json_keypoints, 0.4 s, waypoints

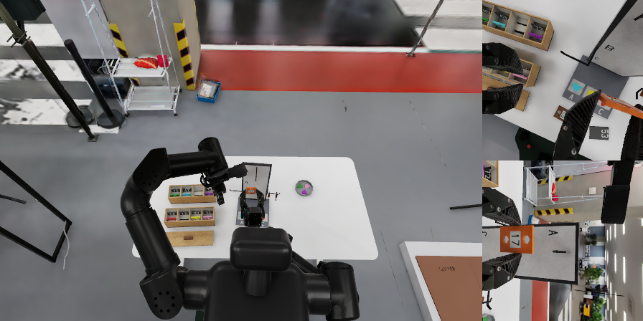R 448 13 259, 98 7 -17, 7 -100 0, 44. L 416 155 220, 0 0 -100, -91 -40 0, 17. Camera -123 37 1324, 57 2 -82, 4 -100 0
{"right": {"points": [330.5, 4.3, 279.7, 446.2, 44.5, 259.3, 450.7, -19.1, 259.2]}, "left": {"points": [416.6, 155.1, 339.6, 399.3, 147.5, 219.6, 433.4, 162.6, 219.5]}}

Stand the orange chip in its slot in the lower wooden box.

{"right": {"points": [316.9, 72.9, 197.3, 425.9, 119.3, 175.9, 432.2, 100.3, 175.9]}, "left": {"points": [416.7, 155.5, 339.4, 399.1, 147.6, 219.5, 433.8, 162.9, 219.3]}}
